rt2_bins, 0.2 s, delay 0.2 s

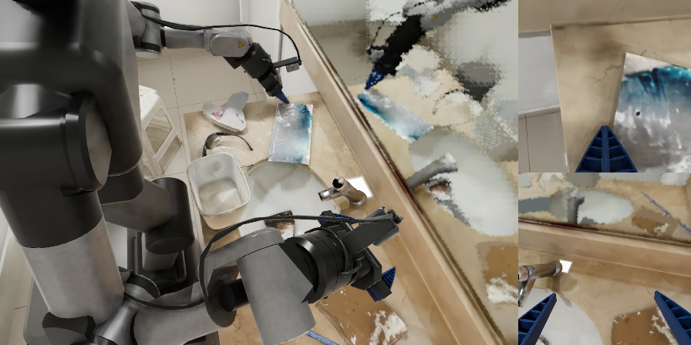R 435 -324 210, 79 20 -58, 24 -97 -1, 101. L 481 295 14, 59 -23 -78, -17 -97 15, 0. Camera 179 -461 740, 15 54 -83, 97 -25 1

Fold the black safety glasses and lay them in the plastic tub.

0 128 128 128 128 128 128 0 124 126 128 128 128 128 255
